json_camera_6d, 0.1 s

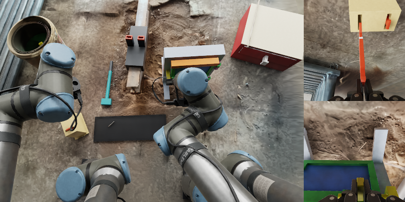R 126 -89 724, 4 -10 99, -100 5 5, 11. L -417 35 602, -57 50 65, 45 85 -26, 7. Camera 831, -4 -27 -96
{"right": {"position": [0.126, -0.089, 0.724], "rotation": [0.059, 0.993, 0.099, -0.997, 0.054, 0.050], "gripper": 0.011}, "left": {"position": [-0.417, 0.035, 0.602], "rotation": [0.686, -0.147, 0.713, 0.453, 0.853, -0.260], "gripper": 0.007}}

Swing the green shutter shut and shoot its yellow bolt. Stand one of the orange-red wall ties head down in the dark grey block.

{"right": {"position": [0.130, -0.091, 0.724], "rotation": [0.052, 0.994, 0.099, -0.998, 0.047, 0.051], "gripper": 0.000}, "left": {"position": [-0.417, 0.036, 0.602], "rotation": [0.686, -0.147, 0.712, 0.452, 0.853, -0.260], "gripper": 0.000}}
